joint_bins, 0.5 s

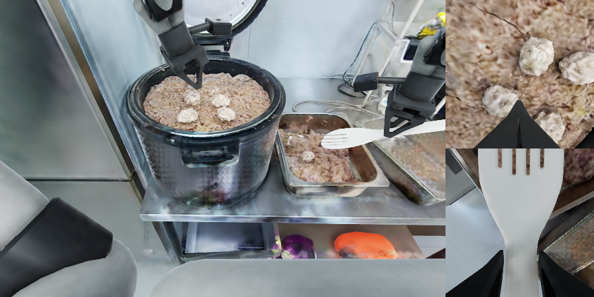R joints -99 61 -95 -95 35 49 -59, 444 -319 249, 0 -1 -100, 85 -52 1, 33. L joints 31 149 79 -107 96 58 -46, 519 118 316, 14 -28 -95, -89 -45 0, 0. Torso joints 646. Base. Camera 65 61 571, 70 0 -71, 0 -100 0

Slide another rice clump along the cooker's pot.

126 149 133 126 134 104 125 62 128 128 128 128 128 128 128 0 128 128 128 128
